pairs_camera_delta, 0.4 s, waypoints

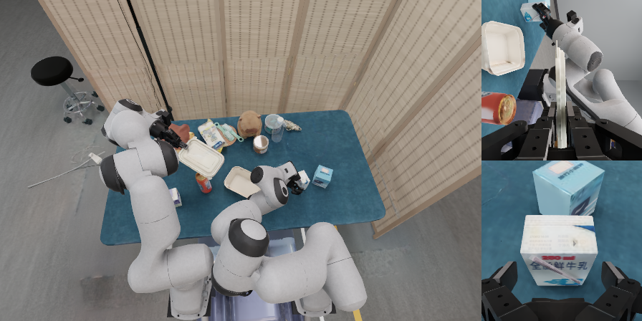R 280 102 1210, 66 14 74, 36 81 -47, 85. L -250 -63 1080, 85 53 -7, 17 -40 -90, 8. Camera 1171, 0 -50 -87

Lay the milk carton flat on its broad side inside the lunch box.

R: position x=+7 y=+2 z=+9 grip=-40 | L: position x=+0 y=+0 z=+0 rotation rx=+0.0 ry=-0.1 rz=+0.0 grip=-7
